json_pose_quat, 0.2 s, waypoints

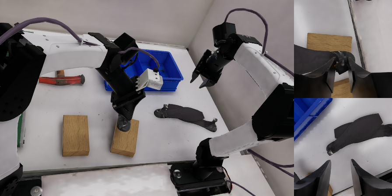R 275 -330 194, 41 -18 -89, -61 -79 -12, 36. L 153 -44 163, -31 -67 -68, -95 25 18, 20. Camera -267 192 715, 61 -39 -69, -25 -92 30
{"right": {"position": [0.275, -0.330, 0.194], "rotation": [0.017, 0.917, -0.326, 0.229], "gripper": 0.036}, "left": {"position": [0.153, -0.044, 0.163], "rotation": [0.362, 0.587, -0.704, 0.173], "gripper": 0.020}}

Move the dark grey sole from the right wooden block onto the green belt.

{"right": {"position": [0.269, -0.317, 0.180], "rotation": [0.034, 0.874, -0.439, 0.207]}, "left": {"position": [0.167, -0.015, 0.180], "rotation": [0.342, 0.648, -0.644, 0.218], "gripper": 0.000}}
